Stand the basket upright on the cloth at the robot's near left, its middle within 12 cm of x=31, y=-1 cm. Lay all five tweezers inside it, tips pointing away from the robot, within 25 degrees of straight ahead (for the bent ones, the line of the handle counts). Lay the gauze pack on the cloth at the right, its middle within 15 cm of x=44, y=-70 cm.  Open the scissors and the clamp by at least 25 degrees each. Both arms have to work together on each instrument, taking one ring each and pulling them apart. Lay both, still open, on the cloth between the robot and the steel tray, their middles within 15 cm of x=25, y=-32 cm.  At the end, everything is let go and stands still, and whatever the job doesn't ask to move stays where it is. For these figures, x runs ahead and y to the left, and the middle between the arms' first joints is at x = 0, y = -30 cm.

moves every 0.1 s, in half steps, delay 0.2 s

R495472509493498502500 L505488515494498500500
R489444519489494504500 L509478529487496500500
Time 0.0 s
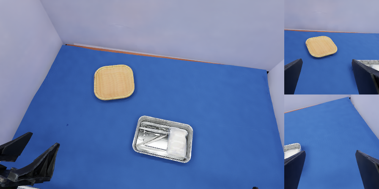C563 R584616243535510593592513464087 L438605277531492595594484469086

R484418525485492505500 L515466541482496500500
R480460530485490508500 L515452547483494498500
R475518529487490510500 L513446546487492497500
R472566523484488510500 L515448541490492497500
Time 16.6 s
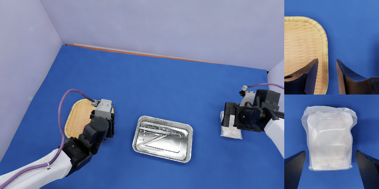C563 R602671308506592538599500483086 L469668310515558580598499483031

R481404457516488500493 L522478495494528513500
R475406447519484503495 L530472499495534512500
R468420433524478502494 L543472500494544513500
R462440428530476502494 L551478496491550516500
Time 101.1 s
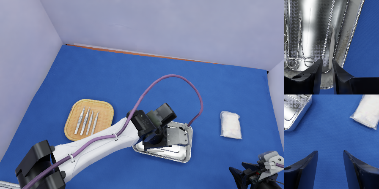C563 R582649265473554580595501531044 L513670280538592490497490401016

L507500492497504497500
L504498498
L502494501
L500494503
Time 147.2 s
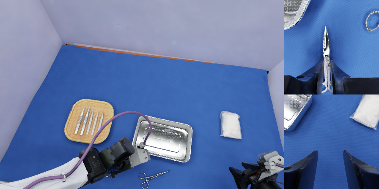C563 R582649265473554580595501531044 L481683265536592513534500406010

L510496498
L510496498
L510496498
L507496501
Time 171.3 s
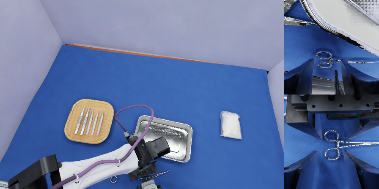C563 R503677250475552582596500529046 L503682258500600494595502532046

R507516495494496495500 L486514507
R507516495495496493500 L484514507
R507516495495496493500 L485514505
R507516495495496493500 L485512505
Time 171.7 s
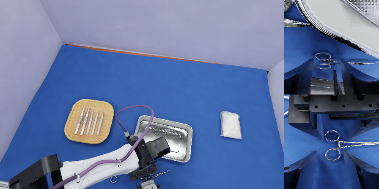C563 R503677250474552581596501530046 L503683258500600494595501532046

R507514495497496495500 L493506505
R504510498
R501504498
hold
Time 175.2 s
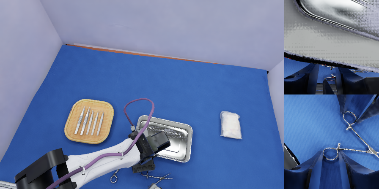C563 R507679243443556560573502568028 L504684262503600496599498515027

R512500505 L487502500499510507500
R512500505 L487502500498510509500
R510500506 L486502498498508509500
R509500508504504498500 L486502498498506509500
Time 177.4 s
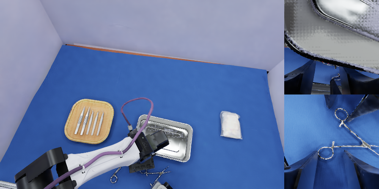C563 R511679247440554559568496573045 L502684263499600495598502520040

R480482480493488505500 L503488497500492497500
R483464483493490505500 L504472495500494497500
R488444487495492503500 L504458495500494497500
R487424497498496506500 L511444502501494496500
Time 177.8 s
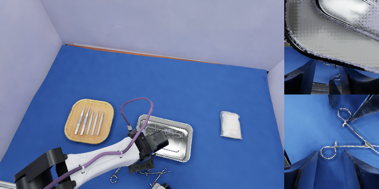C563 R510678244437556554564498577044 L499684262495600494598506521040

R495418503499500504500 L526424509503494487500
R509424505499504502500 L541406517507494480500
R535434509498510499511 L543392524509494474508
R551438512498514499511 L537386524511494472508
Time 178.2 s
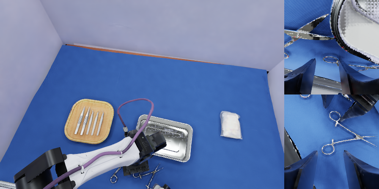C563 R509668244435554553563499578044 L494681259487599490597515520040

R565444516498516499516 L522392524511494472516
R569448517498516499509 L510398525509494474510
R569450515497516497514 L503406527509494474517
R568448513497514497509 L501410527508496475510
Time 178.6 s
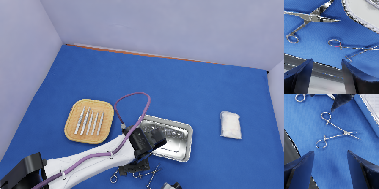C563 R518660246439554558568499573062 L492670260488599491597513521057

R565444511498514499514 L501414527508496475517
R566440512499512502509 L501416527510498477510
R552448507499508502514 L509426526511498475517
R537456503500504503508 L520436525512498474511
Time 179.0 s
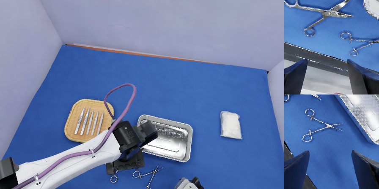C563 R529654248445555563575499566079 L485662261488599490597514522076

R518466497500500503506 L527448523512498474508
R510468498 L532456525512496474500
R512462505506502505500 L536458526512496474500
R509456511508504507500 L536458526513496472500
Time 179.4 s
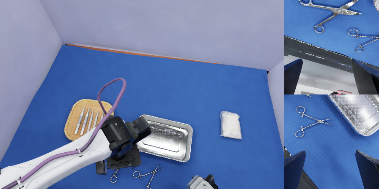C563 R535652248448557563577499564086 L481658262487599489597515520086

R509454511509504508500 L536458526513496472500
R507456511508502507500 L538460527513496472500
R502460510509502508500 L539462525513494472500
R498462509509500508500 L542466525512494474500
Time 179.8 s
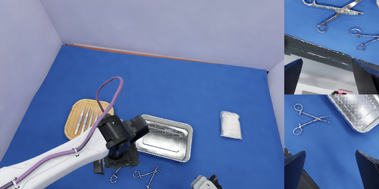C563 R538650248449558564578499563086 L480656262488599489597514520086

R495464509508500509500 L544468522513494472500
R495466509508500509500 L544468522513496472500
R495464509509502508500 L546468523513496472500
R495468509509502508500 L544472522512496474500
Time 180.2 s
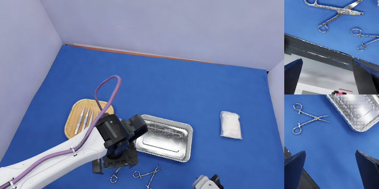C563 R538650248449558564578499563086 L479656262488599489597514521086

R495476506506500505500 L541480520510496479500
R498488506 L531492513505496485500
R498494506 L519500506501496493500
R497498503 L510502501
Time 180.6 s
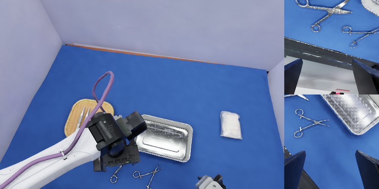C563 R538646249448555565578499563086 L483652265497600495598504521086

R497498503 L503502500
R497498503 L501502498
hold
hold
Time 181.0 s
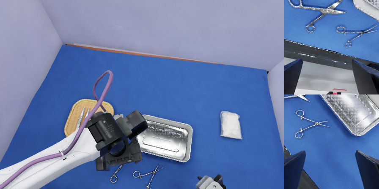C563 R537646249447554565578499563086 L485651265500600495597501523086

L496504499
L497506497
L497506497
L497506497
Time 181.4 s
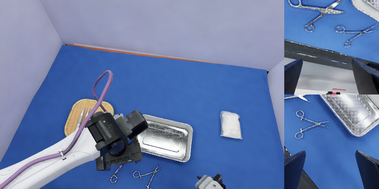C563 R537646249447554565578499563086 L485651265500600495597501523086

L497504497
L497504497
hold
hold
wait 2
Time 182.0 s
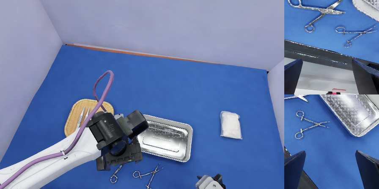C563 R537646249447554565578499563086 L485652265499600495597502523086

hold
hold
hold
hold
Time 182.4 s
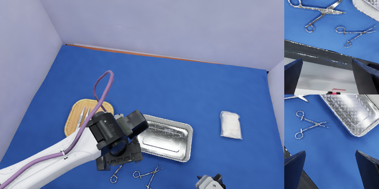C563 R537646249447554565578499563086 L485652265499600495597502523086

hold
hold
hold
hold
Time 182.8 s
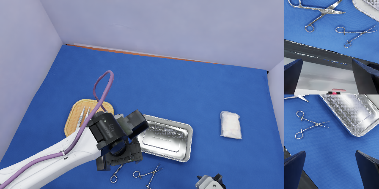C563 R537646249447554566578499563086 L485652265499600495597502523086

hold
hold
hold
hold
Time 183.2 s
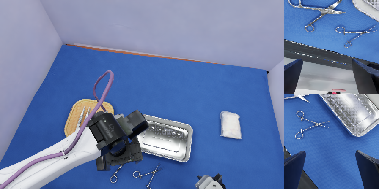C563 R537646249447554566578499563086 L485652265499600495597502523086

done
